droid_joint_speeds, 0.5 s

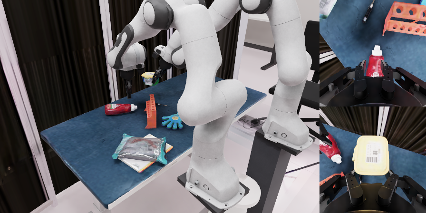R joints 20 24 3 -123 5 175 -53, 626 17 139, 42 21 -88, 44 -90 0, 65. L joints -2 26 -2 -113 -1 143 66, 626 208 107, 6 -2 -100, -91 40 -6, 38. Camera -463 809 735, 69 -52 -50, -60 -80 0

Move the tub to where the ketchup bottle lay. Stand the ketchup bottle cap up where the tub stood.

[0.00, 0.00, 0.00, 0.00, 0.00, 0.00, 0.00, 0.70, -0.22, 0.06, 0.19, 0.00, 0.32, 0.05, -0.31, 0.00]
